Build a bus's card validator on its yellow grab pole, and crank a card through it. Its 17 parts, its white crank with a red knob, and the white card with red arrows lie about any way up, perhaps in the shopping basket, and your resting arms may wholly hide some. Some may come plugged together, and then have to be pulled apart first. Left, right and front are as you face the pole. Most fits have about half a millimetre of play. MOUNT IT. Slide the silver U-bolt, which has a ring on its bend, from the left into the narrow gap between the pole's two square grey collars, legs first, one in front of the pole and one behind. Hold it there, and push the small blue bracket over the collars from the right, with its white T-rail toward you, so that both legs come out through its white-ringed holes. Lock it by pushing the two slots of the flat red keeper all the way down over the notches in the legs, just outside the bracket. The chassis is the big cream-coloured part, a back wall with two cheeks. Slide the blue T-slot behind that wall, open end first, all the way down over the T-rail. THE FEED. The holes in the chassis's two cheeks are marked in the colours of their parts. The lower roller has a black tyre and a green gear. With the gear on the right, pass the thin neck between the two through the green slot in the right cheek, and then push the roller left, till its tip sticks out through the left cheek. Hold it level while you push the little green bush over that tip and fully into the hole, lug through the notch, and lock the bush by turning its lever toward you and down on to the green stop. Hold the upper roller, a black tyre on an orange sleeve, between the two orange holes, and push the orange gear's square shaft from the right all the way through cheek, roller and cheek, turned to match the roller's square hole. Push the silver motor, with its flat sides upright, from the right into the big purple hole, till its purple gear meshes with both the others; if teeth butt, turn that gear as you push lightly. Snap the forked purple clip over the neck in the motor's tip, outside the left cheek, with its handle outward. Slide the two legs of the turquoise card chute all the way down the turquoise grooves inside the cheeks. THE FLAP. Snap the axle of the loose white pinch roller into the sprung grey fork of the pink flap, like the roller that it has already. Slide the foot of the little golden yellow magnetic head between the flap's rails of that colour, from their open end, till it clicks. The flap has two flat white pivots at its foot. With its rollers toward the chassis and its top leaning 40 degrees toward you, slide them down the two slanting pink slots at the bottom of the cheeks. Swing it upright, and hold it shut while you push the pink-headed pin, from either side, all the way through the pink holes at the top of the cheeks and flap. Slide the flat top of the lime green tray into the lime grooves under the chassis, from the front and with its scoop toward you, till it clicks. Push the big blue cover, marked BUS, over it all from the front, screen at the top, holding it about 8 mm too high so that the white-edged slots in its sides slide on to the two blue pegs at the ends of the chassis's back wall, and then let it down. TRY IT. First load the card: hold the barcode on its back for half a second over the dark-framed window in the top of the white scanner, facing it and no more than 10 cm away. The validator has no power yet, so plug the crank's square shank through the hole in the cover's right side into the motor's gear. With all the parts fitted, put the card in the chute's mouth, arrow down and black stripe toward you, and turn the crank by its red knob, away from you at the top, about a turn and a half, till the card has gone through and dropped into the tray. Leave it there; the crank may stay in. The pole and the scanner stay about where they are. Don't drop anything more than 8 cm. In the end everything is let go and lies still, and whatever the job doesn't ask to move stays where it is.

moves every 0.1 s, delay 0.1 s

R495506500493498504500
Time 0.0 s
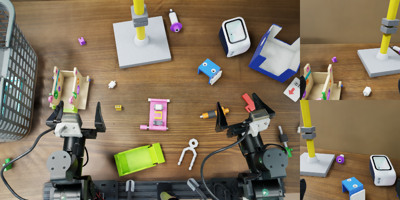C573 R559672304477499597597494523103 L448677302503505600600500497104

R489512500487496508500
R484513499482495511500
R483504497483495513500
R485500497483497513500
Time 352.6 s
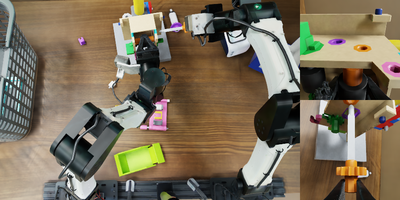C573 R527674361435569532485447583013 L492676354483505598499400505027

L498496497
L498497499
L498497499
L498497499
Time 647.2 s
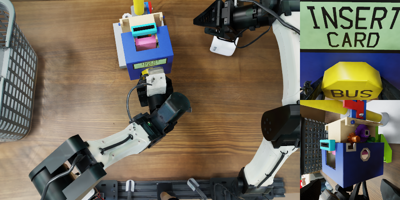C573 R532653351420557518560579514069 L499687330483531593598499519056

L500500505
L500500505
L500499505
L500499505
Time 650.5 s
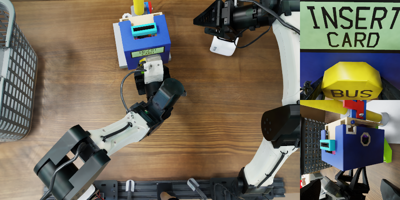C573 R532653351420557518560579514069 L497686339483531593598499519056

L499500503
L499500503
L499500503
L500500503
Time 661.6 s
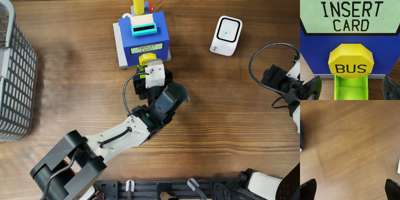C573 R608699331517576562588516456079 L498686335483534593598500518068

R539528477497516489500
R535529477496515490500
R532527477496514491500
R528522478496512492500
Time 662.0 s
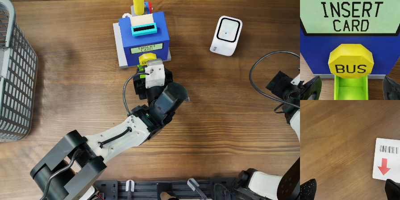C573 R618706328532573561584509446079 L498686335483534593598500518068

R521517481496510494500
R518514483496509495500
R517513484497508495500
R517513484497508495500
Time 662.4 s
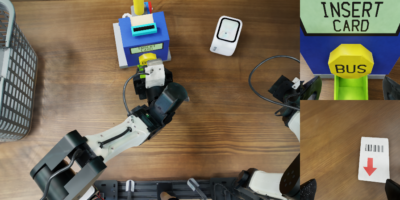C573 R622709326539571559581505441079 L498686335483534593598500518068

R515513483496508496500
R514512484496507496500
R515511484497507496500
R515511484497507496500
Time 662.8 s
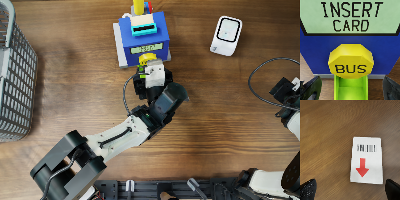C573 R624711324542570557579502439079 L498686335483534593598500518068

R512510485497507497500
R509508486497506498500
R508506487497505498500
R508506488497505498500
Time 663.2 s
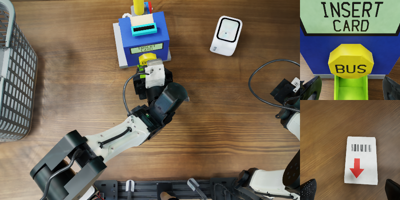C573 R626713323544570556578501437079 L498686335483534593598500518068

R508505488498505498500
R507505489498505498500
R506504491498504499500
R504502495
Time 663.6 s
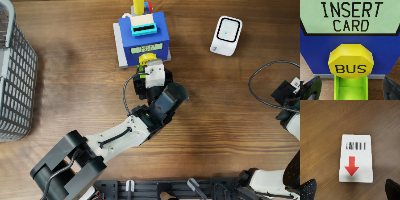C573 R627714321547570553576499435079 L498686335483534593598500518068

R502501497
hold
hold
hold
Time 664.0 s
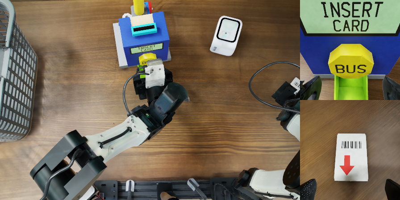C573 R628714321548570552575498434079 L498686335483534593598500518068

hold
R503508504
R506514507501500502500
R504514505
R504510507
R505505511503499501500
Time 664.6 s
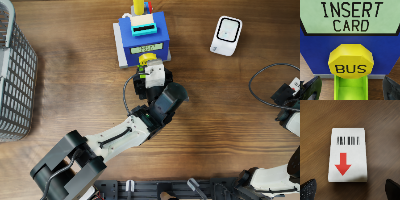C573 R629719321548572551574498433079 L498686335483534593598500518068

R505506511502499502500
R505503512502498501500
R506498515504498500500
R507495517504498499500
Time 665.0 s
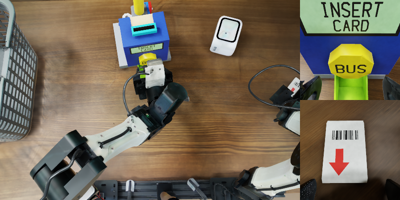C573 R630724321547573549574497433079 L498686335483534593598500518068

R507496516504498500500
R506498516503498500500
R505499514503498500500
R503499511
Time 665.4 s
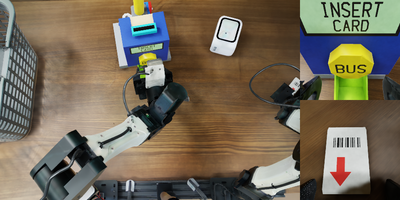C573 R632724323548572551574499433079 L498686335483534593598500518068

R501499508
R501499507
R501499507
R501499507
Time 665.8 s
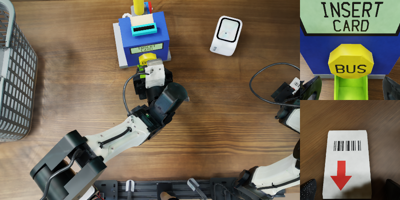C573 R632724324548571551574499433079 L498686335483534593598500518068

R500499506
R499499504
R499499503
R499499503
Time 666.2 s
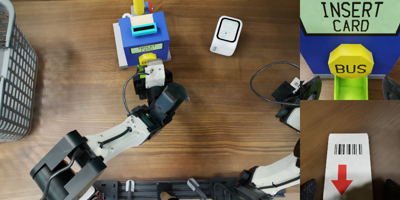C573 R632724325547571552574499433079 L498686335483534593598500518068

R499499502
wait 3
R500500500
R500501500
R500501500500500500460
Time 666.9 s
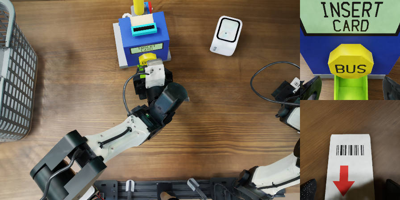C573 R632724325547571552575499434079 L498686335483534593598500518068

R500501500500500500460
R499501499500500500460
R500501499500500500460
R500501499500500500460
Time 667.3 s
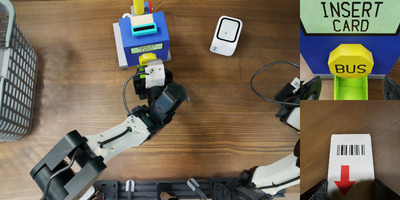C573 R632724325547571553575500434052 L498686335483534593598500518068

R500501499500500500460
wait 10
R499501499
R500501499
hold
R499494499
R499487499
R494476497
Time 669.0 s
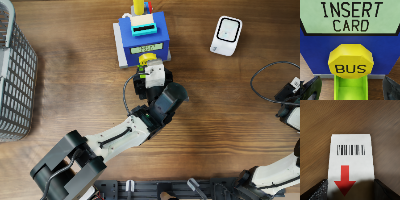C573 R632724325546572552575500434052 L498686335483534593598500518068

R490465498
R493467502503501498490
R498472507505501497490
R499483507504501497490
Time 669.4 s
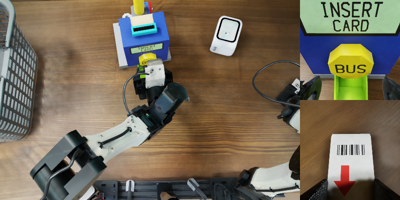C573 R630718322545574551575500434052 L498686335483534593598500518068

R499487506503501498490
R499486507503501498490
R499486507503501498490
R500487506503500498490
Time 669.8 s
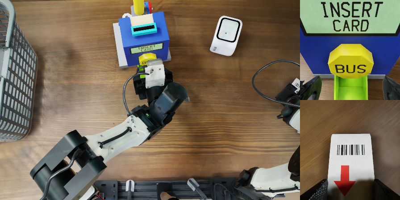C573 R629718323545574551575500434052 L498686335483534593598500518068

R502489505503500498490
R502493504
R501496503
R501497503
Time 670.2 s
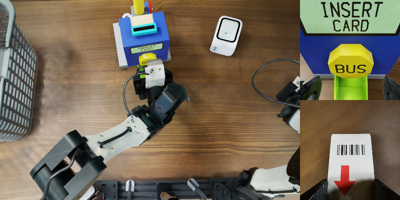C573 R629716323546572552575500434052 L498686335483534593598500518068

R501497503
R502497503
R502497502
R501498502
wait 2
R496493501499494494490 L500499498494502495500
R492487501498489489490 L500499497489505490500
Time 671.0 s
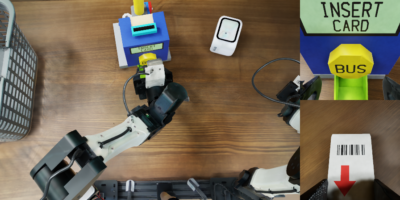C573 R630715324546571553575500434052 L498687334483536592599502517068

R487484500496484485490 L503495496487505483500
R482491494493482484490 L505490499487503478500
R478499491491481484490 L507491499486502476500
R476501491490480484490 L508492499485501476500
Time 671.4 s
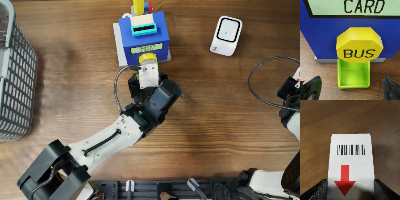C573 R625705327548561562584487447052 L496689330492554584599492514068

R475501492490480484490 L508493498485499476500
R474502493490480484490 L508492498485498476500
R472503493491480484490 L508492497485497477461
R471505493491479484490 L507491497485496477461
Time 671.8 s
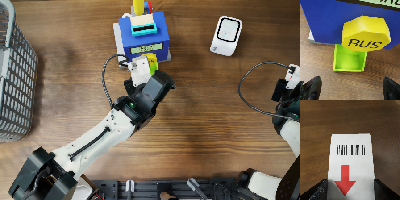C573 R618701328546556569589471465052 L495690328502570572595477520048

R469506493491479484490 L507490496485495478482
R468507494491479484490 L506490496484494478500
R466509494491479485490 L506489497484493478500
R466510493492479485490 L506489497485492479500
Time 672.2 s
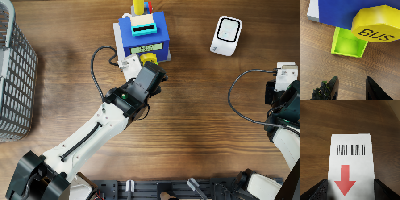C573 R608698328540551576588454484052 L494691325511581558588465532030

R465511493492478485490 L507488497485491479500
R464511492492478485490 L507488496484491480500
R463512492493478485490 L507488496484490481500
R461513492493477486490 L507490496483490481500
